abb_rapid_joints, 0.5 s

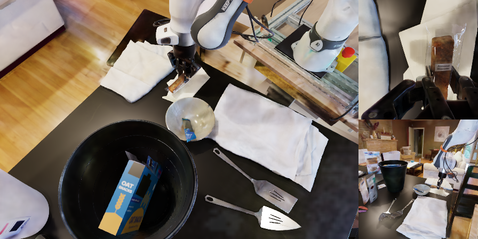R joints -19 23 -12 -133 28 154 -62, 446 -264 42, 8 10 -99, -12 99 9, 27. Camera 816 124 737, -30 -34 -89, -74 67 0
MoveAbsJ [-18.6,22.7,-12.1,-133.0,28.2,154.1,-61.6], vmax, fine, tool0;
g_MoveTo 27.4;

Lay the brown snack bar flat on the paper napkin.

MoveAbsJ [-20.3,22.7,-9.9,-136.6,30.8,158.1,-66.1], vmax, fine, tool0;
g_MoveTo 16.3;
